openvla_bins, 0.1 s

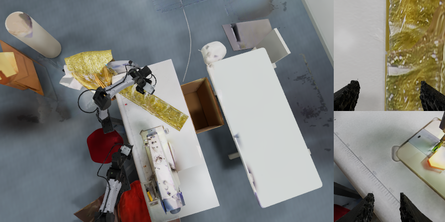R -266 253 1329, 34 -59 73, 89 45 -6, 31. L -146 -160 1352, 26 31 91, -53 84 -13, 69. Camera 1436, 0 -11 -99

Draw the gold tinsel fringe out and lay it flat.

128 128 128 128 128 128 82 128 128 128 128 128 128 190
